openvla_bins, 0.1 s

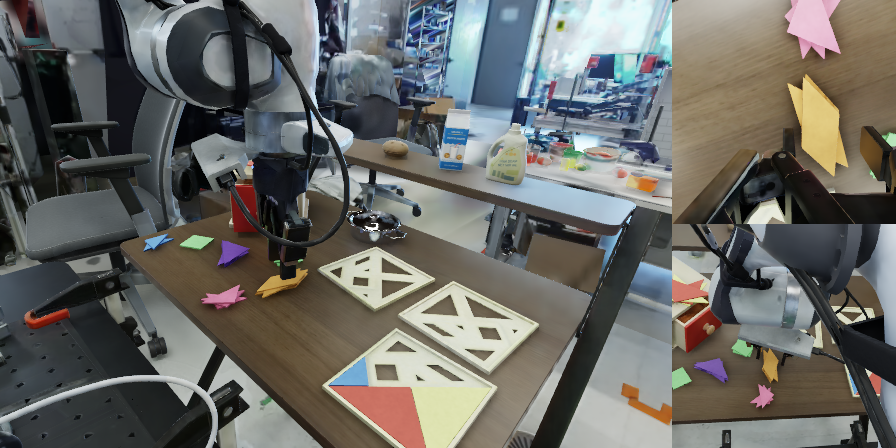R -79 56 552, -6 91 41, -44 -40 80, 53. Camera 318, 4 -91 -41

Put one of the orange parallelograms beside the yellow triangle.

128 129 129 127 128 128 152
